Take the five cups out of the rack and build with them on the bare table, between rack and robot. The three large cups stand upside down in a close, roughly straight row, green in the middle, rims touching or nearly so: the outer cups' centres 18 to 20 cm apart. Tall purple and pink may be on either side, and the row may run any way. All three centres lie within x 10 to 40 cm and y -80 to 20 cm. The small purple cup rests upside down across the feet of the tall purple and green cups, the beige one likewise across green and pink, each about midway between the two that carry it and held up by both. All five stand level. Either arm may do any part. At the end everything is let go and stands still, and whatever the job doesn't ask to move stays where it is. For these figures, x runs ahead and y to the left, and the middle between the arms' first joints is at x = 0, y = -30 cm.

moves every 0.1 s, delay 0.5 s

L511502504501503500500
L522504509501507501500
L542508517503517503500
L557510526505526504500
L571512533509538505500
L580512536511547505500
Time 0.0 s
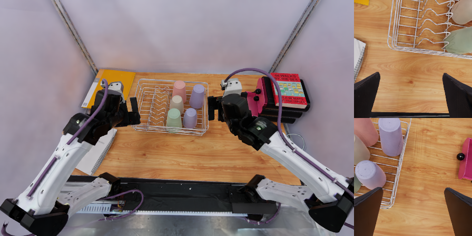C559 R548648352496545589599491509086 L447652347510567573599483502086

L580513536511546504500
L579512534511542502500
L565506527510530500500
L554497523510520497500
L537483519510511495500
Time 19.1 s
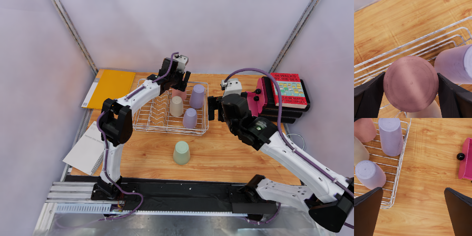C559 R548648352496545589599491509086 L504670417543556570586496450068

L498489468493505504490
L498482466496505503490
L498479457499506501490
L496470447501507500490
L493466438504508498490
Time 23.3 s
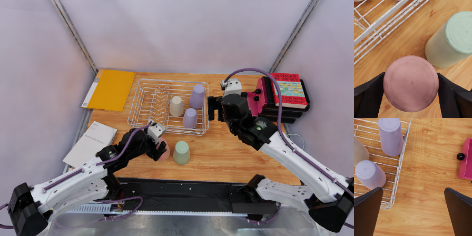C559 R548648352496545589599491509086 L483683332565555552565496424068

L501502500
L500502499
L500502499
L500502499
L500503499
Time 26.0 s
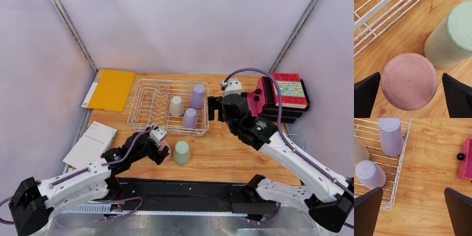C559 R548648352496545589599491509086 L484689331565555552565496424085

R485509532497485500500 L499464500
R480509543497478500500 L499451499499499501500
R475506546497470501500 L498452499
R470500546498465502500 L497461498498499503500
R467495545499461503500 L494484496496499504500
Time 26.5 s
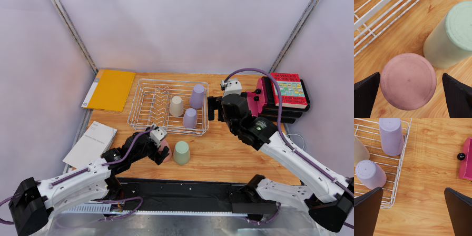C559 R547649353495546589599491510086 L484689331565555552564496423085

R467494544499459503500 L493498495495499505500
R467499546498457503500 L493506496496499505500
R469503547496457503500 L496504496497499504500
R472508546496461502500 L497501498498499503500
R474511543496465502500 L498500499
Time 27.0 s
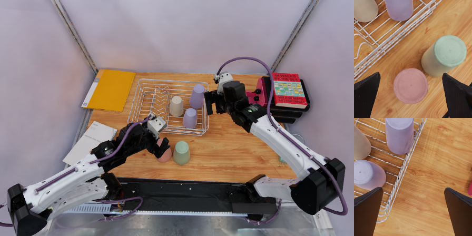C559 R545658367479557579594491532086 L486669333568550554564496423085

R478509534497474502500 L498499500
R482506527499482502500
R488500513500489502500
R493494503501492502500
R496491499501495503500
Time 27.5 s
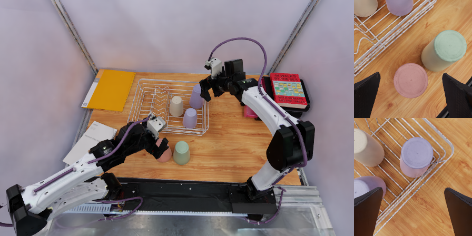C559 R538663390449562560574497567086 L484670332566554552564496423085

R497490500501496503500
R498490500501496503500
R498490501501497502500
R499492501501497502500
R499497501
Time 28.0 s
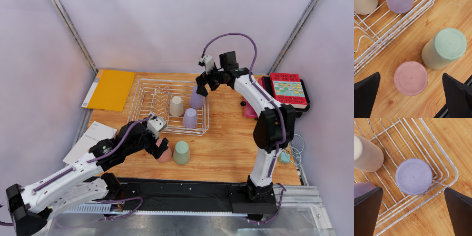C559 R534668399440563549563499578086 L484670331565556552564497423085

R500502499
R500504499
R500503500
hold
hold
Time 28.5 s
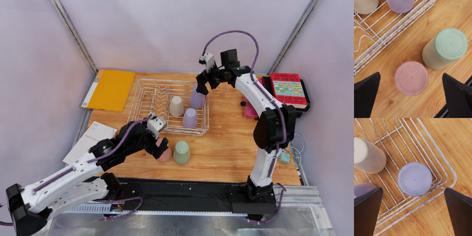C559 R533664399437561548560499580086 L484670331565556552565497424085

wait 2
R498506503
R497513506
R493523510501501500500
R491530512
R488535512
R487538511
R488534508
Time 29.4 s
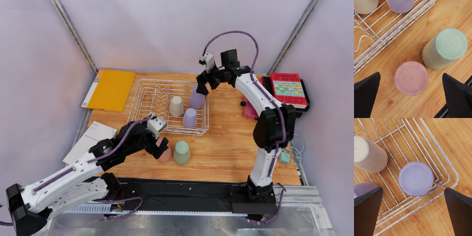C559 R533666399436562546559501580086 L484670331565556552565496424085

R488528505
R491518502
R495510502
R497506502
R498507500
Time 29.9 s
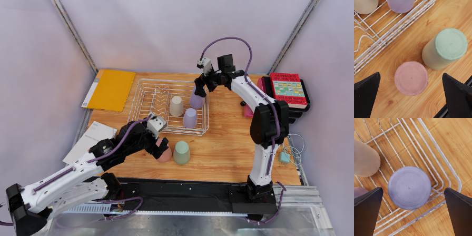C559 R531675403436561546559501581086 L484670331565556552565496424085

R498508499
R498508498
R499507498
R499504499
hold
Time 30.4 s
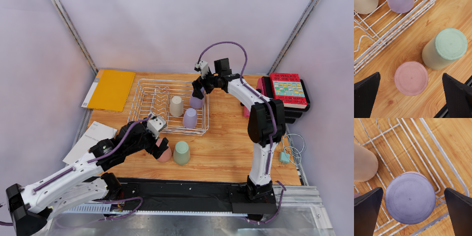C559 R529679404436560547559500581086 L484670331565556552565496424085

hold
hold
hold
hold
R499500498500499500460
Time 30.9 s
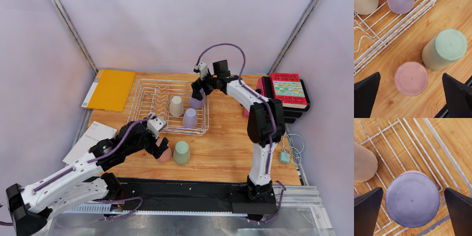C559 R529682404437561548560500580086 L484670332565555552565496424085

R498500497499499500460
R499500497499499500471
R500500498500499500479
R496490497499500499478
R493480496499500499478
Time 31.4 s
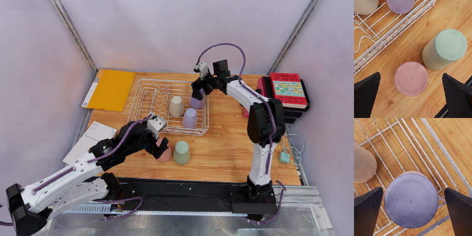C559 R529681404437561548561500579080 L484670332565555552565496424085

R493459495498499499490
R494438495
R498424498499500500490
R501426496
R503440490496501499490
R504455486494500498490
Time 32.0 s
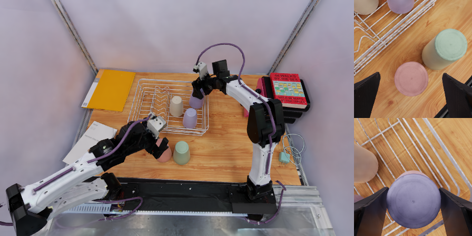C559 R528681403438562547561501579068 L484670332565555552565496424085

R504468479493501498490
R503471475494501498490
R503473469495501499490
R501467466
R501463460501500501490
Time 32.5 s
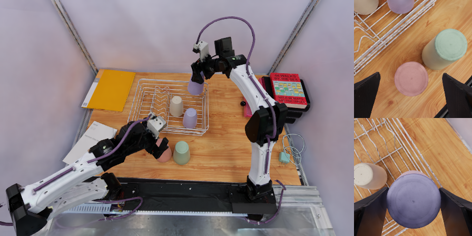C559 R526652406436558550560497580068 L484670332565555552565496424085

R503456453504501502490
R504455443507501502490
R504457440508501503490
R504467441509501503490
R505479442508502503490
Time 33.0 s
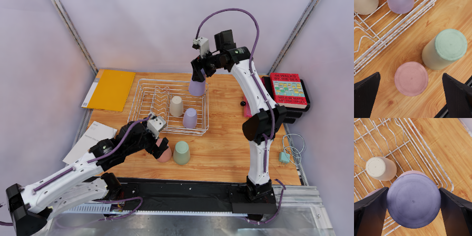C559 R525648400439564546561502579068 L484670332565555552565496424085

R507490439506503503490
R508494436506504503490
R509494431507504503490
R510494428507504503490
R510498428507504503490
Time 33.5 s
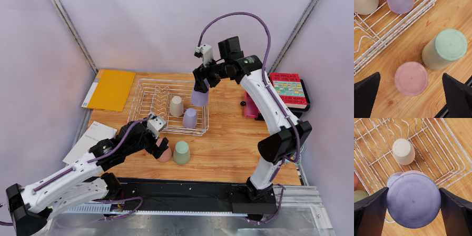C559 R527641377439565545561502579068 L484670332565555552565496424085

R510504430506505504490
R507519441505505504490
R505530451505506504490
R501544469505506504490
R497553483505506504490
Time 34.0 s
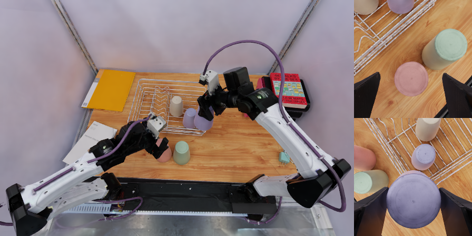C559 R530645347440565546562501579068 L484670332565555552565496424085

R495555498505506504490
R493552508505506505490
R492538511505505506490
R491525511506503506490
R490504511506502507490
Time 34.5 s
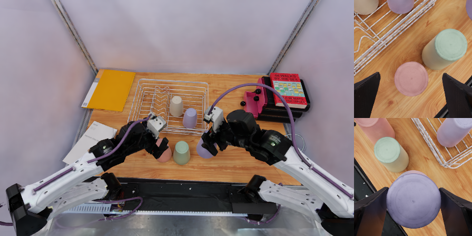C559 R532660321439564546560500580068 L484670332565555552565496424085

R490492511506502507490
R492487509506501506490
R494489507504501504490
R496492506503501503490
R497493505503501502490
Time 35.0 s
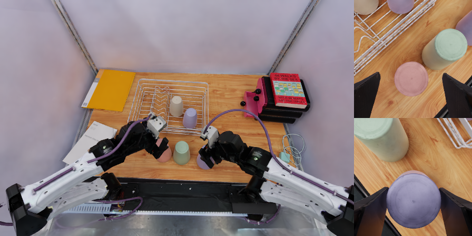C559 R533685318443567547563499578068 L484670332565555552565496424085

R497493504503501502490
R498495503
R499496502
R500497501
R500498500
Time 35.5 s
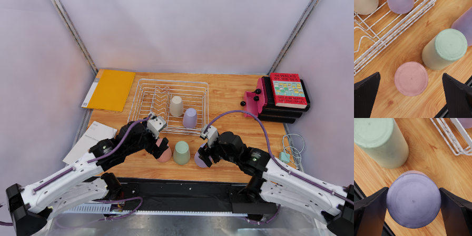C559 R532684320440563550564499577068 L484670332565555552565496424085

hold
hold
hold
R497502500
R493505499
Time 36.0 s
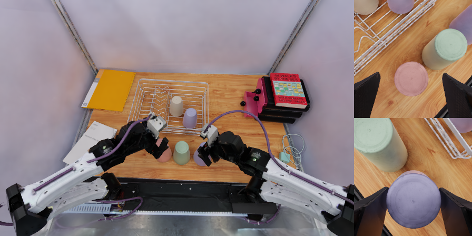C559 R531683320440561551564498577068 L484670332565555552565496424085

R493509499
R494514499
R498516500
R500516500
R500511500
R500508500
R501507499
R501508499
R502508498
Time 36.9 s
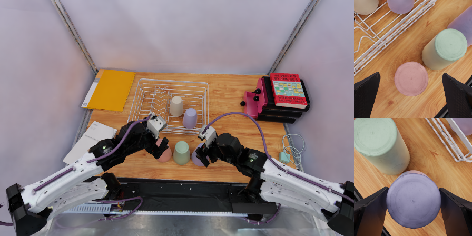C559 R529685320439560552564498577068 L484670332565555552565496424085

R501507498
R501505499
R500502500
hold
hold
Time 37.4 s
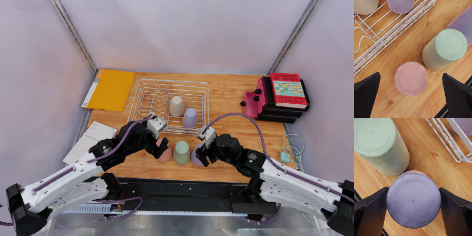C559 R529686321439560552564498577068 L484670332565555552565496424085

hold
hold
R500499500500500500519
R500500500500500500519
R500500500500500500517
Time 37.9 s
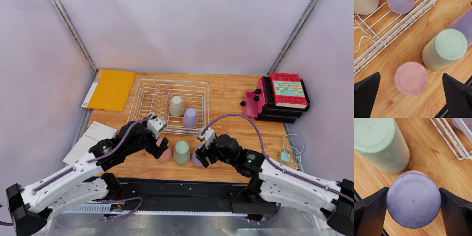C559 R529687320440561551564498577068 L484670332565555552565496424085

hold
hold
hold
hold
hold
hold
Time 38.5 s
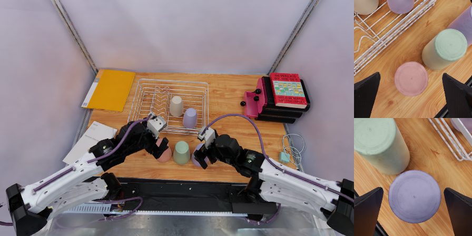C559 R529687320440561552564498577085 L484670332565555552565496424085

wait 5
R502491499
R502482498499500499500
R501463499
R498443501500499501500
R496440511501500502500
R496450517500501501500
R497473534497505497500
R495488547495507495500
R492497564494511494500
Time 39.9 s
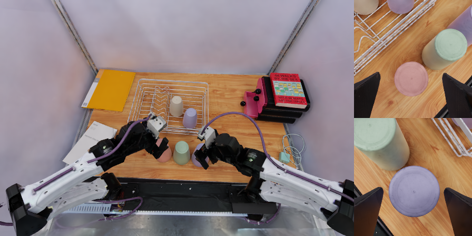C559 R529683320441563551564498577085 L484670332565555552565496424085

R489498574494513494500
R487495576496512496500
R485493577498510498500
R490495561500507500500
R493496548501504501500
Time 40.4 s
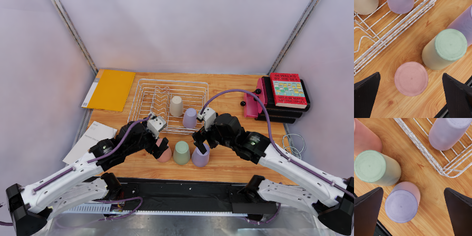C559 R528669332447565555571499570085 L484670332565555552565496424085

R495493527
R494487517504499502500
R494485510504498503500
R495485509504498503500
R495486508504498503500
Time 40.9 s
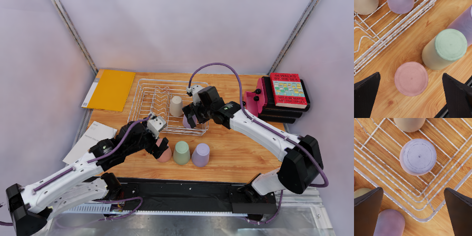C559 R523674359462574555582499558085 L484670332565555552565496424085

R495486508504498503500
R495488507504498502500
R497492506503498502500
R498496503
hold
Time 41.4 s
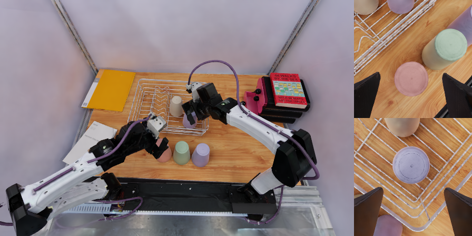C559 R523675362464575556583498556085 L484670332565555552565496424085

hold
hold
hold
hold
R496506503
